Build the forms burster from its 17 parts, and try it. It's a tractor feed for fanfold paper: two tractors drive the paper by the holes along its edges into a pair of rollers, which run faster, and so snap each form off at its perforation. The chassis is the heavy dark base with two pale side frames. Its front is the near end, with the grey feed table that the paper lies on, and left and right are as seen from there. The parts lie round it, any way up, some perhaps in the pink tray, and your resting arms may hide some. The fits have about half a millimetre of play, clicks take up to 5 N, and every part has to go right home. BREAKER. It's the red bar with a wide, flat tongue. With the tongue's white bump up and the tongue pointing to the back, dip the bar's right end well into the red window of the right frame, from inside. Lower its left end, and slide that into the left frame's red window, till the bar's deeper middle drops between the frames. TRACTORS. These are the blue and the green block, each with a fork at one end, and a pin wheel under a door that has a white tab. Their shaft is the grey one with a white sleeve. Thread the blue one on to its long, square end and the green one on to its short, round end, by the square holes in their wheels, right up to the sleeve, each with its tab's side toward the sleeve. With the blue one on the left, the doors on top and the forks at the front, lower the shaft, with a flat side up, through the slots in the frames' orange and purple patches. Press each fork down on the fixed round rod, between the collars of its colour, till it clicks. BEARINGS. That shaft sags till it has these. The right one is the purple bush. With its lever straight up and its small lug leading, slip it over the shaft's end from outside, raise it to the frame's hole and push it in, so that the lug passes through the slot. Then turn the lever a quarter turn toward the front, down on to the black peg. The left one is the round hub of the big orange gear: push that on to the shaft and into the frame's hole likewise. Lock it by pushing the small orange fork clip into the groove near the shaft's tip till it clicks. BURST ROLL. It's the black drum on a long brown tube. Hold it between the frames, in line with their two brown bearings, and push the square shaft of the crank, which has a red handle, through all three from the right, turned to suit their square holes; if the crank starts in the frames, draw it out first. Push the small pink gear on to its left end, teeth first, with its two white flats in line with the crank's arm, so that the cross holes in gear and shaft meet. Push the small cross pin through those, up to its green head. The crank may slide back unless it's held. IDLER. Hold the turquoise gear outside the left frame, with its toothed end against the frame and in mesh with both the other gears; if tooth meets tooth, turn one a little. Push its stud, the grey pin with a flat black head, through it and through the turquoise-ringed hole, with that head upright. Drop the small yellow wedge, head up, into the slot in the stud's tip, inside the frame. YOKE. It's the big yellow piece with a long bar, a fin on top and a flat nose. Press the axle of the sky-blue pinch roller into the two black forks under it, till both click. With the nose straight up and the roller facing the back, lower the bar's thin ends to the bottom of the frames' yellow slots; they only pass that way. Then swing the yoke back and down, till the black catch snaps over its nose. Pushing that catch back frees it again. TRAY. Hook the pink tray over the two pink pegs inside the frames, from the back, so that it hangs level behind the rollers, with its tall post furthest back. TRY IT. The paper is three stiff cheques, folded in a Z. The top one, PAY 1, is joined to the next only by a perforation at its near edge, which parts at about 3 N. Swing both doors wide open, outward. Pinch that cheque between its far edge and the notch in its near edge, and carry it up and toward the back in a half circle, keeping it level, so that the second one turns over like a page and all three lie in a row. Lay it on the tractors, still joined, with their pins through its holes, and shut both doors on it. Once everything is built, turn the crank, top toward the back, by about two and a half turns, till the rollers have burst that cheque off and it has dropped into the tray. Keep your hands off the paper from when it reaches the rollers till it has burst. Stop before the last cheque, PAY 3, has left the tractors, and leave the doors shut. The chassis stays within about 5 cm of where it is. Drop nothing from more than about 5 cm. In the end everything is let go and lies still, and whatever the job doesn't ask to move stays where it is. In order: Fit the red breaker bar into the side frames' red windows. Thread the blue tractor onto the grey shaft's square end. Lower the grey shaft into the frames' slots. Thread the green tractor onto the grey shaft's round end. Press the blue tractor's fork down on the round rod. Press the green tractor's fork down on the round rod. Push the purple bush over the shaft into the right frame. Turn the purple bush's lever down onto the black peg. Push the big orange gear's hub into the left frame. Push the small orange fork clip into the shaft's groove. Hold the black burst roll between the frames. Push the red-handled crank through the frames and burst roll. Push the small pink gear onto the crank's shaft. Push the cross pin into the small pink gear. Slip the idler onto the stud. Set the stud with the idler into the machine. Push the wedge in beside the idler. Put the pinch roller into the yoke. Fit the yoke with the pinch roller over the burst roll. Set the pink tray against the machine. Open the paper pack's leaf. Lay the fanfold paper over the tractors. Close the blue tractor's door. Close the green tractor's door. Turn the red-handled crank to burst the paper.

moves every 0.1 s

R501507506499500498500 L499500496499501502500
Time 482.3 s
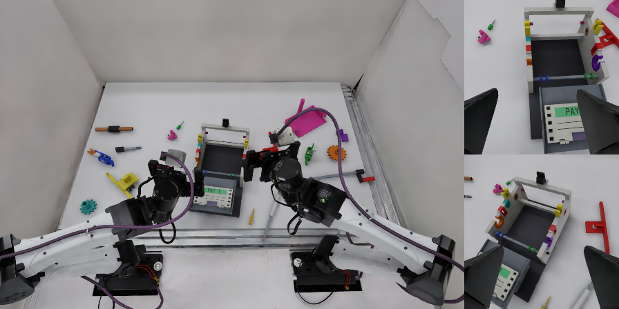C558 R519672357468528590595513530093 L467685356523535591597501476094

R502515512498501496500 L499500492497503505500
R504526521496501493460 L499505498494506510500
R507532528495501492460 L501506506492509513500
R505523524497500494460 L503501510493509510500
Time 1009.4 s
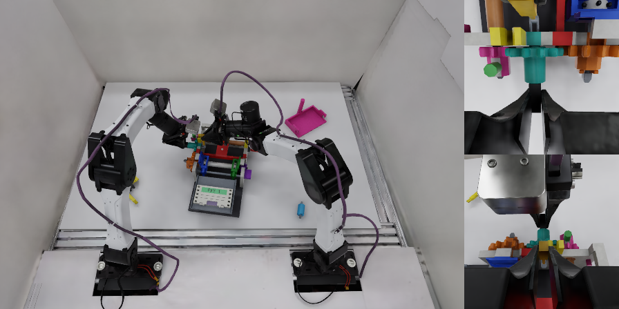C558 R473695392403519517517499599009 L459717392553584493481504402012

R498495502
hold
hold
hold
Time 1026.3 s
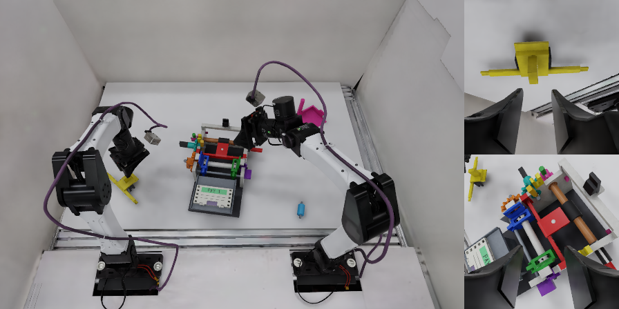C558 R506686383425549544562530572047 L408719366494599487569495428036

R546533472477523488500 L497498500
R547532470478524488500 L498498501
R547532468479524488500
R548533466480524487500
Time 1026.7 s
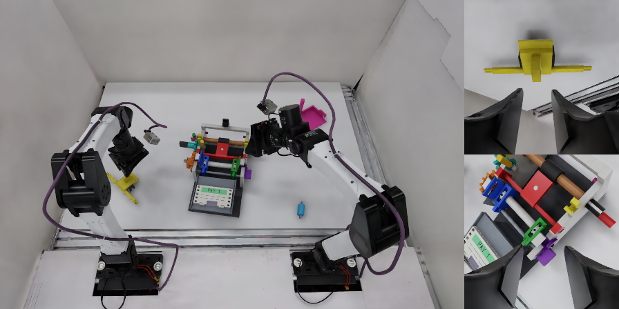C558 R517692376440564549578533553047 L407719367492599489569498427036

R549533465480524487500
R539527472484518490500
R539526471485518490500
R540527468485519489500
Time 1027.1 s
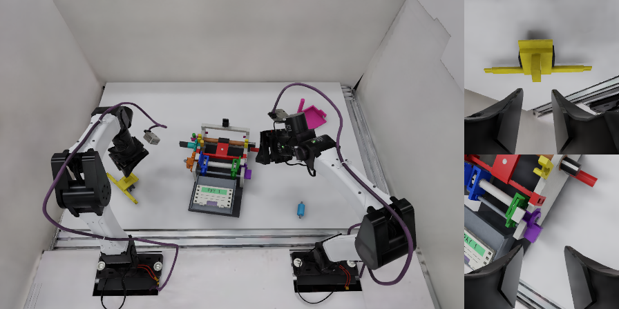C558 R526697370454574550588531535047 L407719367492599489569498427036

R535525470486516490500
R538524468486517489500
R541525467486518488500
R538525468487516489500
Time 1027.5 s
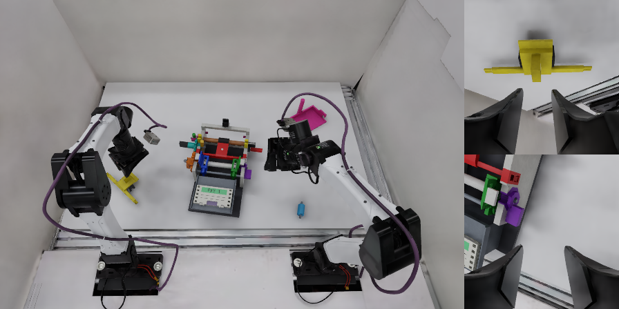C558 R534701363467581548594526520047 L407719367492599489569498427036

R540525464486517488500
R541524462486518488500
R538523465487517489500
R541524461487518487500
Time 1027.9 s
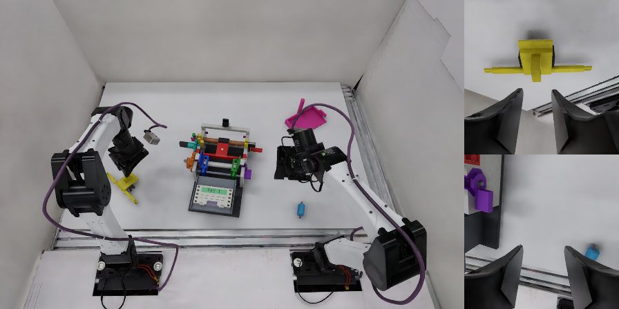C558 R542704356480587545598520505047 L407719367492599489569498427036

R543524460487518486500
R540524461488517487500
R542524459488517486500
R542524459488517485500
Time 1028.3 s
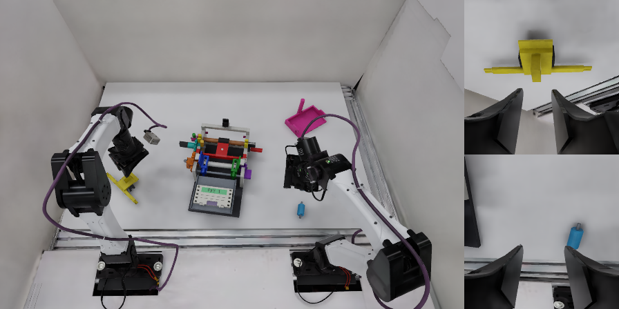C558 R551708349494591541599510490047 L407719367492599489569498427036

R541523459488517485500
R533528467490513488500
R525530474491510491500
R519532480493507493500
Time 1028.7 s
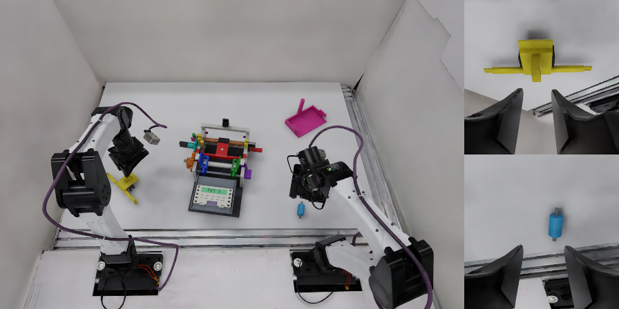C558 R557713342506593535598501481047 L407719367492599489569498427036

R515527486495505495500
R512523490497504496500
R511519492498504496500
R510518493498503496500
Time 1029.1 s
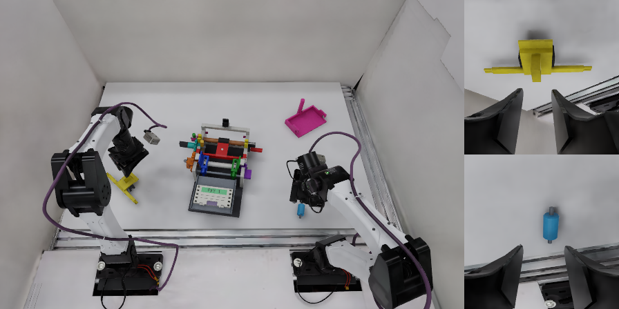C558 R558718341508594534598500479047 L407719367492599489569498427036

R510518492498503497500
R509518492497503497500
R510518491497503497500
R509515491497503497500
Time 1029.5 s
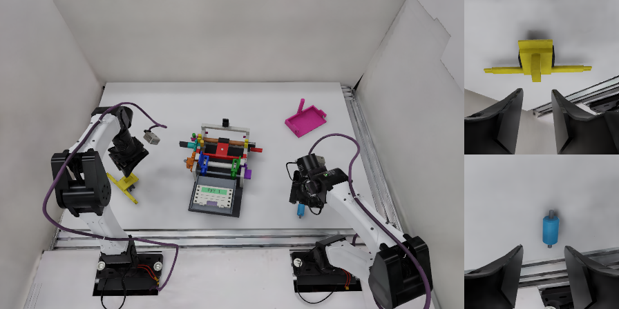C558 R558720341508594534598500479047 L407719367492599489569498427036

R509513491497503497500
R509511491497503496500
R509511490496503496500
R510511489496503496500
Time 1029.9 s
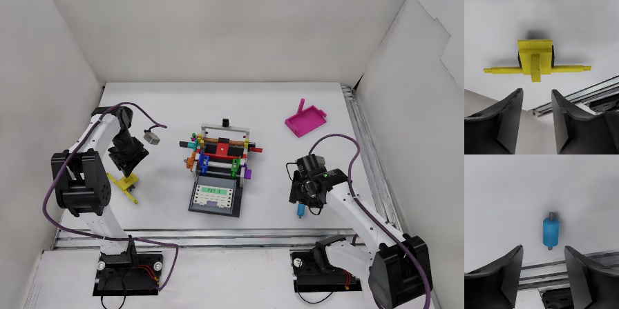C558 R559721341508593535598500478047 L407719366492599489569497428036

R510511489496502496500
R508509490496502497500
R506504494498502498500
R504501496
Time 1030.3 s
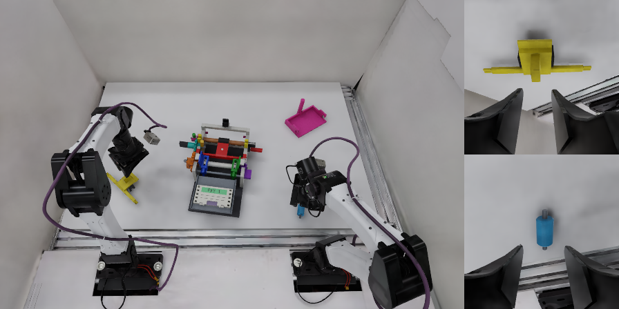C558 R560723339511594532597497477047 L407719366492599489569497428036

R503501497
R502501496
R501500497
R501500498
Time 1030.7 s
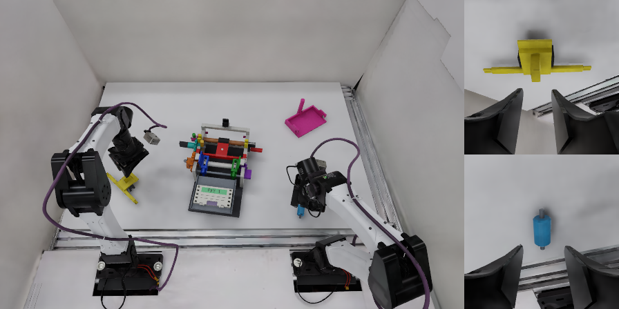C558 R561723339512594532597496476047 L407719366492599489569497428036

R500499499
hold
hold
hold
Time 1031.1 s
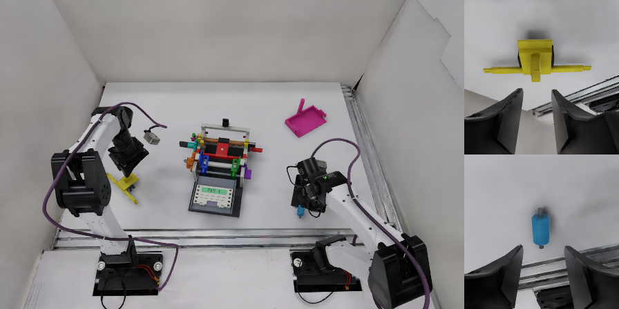C558 R561724338512594531597496476047 L407719366492599489569497428036

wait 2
R498506500 L500506500
R498512499 L499513500501499500500
R498518499 L498518501
R497518502 L497519505503499500500
R495512507503500501500 L497513510505499500500
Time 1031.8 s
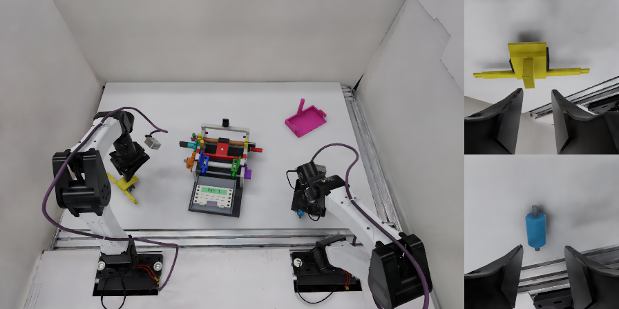C558 R562728336513595529597495475047 L407723364492599486569495428036

R495510510503500501500 L497513510505499500500
R496510510503500501500 L498512510504499500500
R497511509 L498513509503499500500
R497511508 L498513508503499500500
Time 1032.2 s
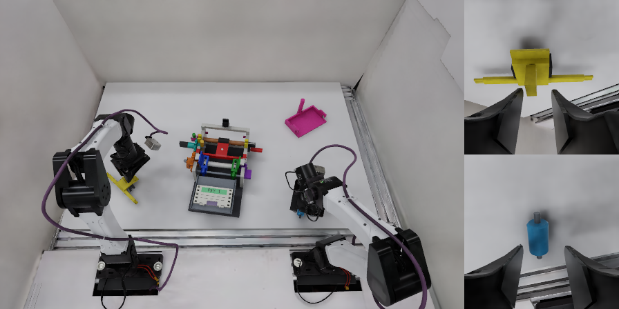C558 R561731337512595529597495475047 L407725365492599488569497428036

R497510509 L498514507
R497510510 L498516506
R498509509 L498513507
R498506507 L498510508
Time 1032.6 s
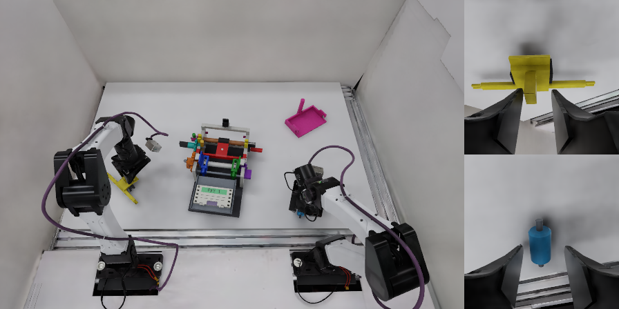C558 R561733338512595530597495475047 L407728364492599488569497428036

R499503506 L498508508
R499502506 L498506507
R499502505 L498506506
R499502504 L499506506
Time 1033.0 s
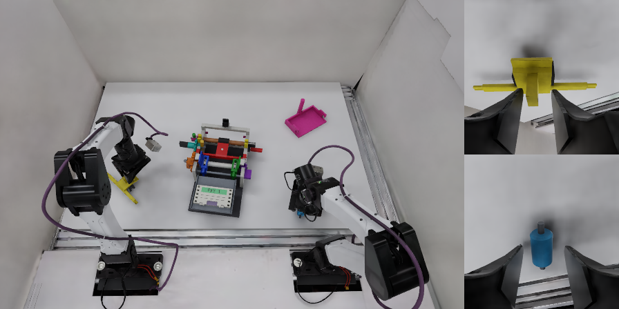C558 R561733339512594531597496475047 L407728365492599489569497428036

R499502503 L499505505
R500502502 L499503504
L500501502
hold
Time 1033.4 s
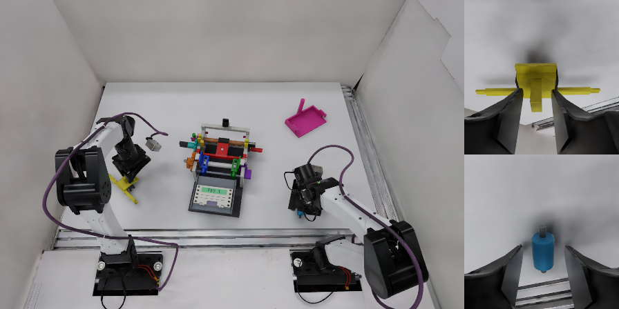C558 R561734339512594532597496475047 L406730366493599490570498428036

hold
hold
R500500499500499500460 L500500499500500500465
R500500499500500500460 L500500499500500500465
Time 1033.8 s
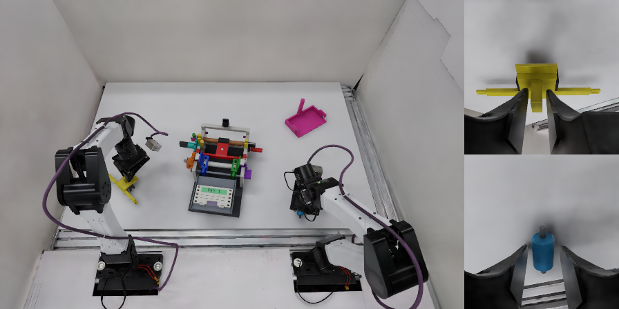C558 R561734339512594532597496475030 L406730366493599490570498428018

R500500499500500500464 L500500499500500500478
R500499500500500501478 L500499499500500500490
R500499500500500501478 L500499499500500500490
R500499500500500501478 L500499499500500500490
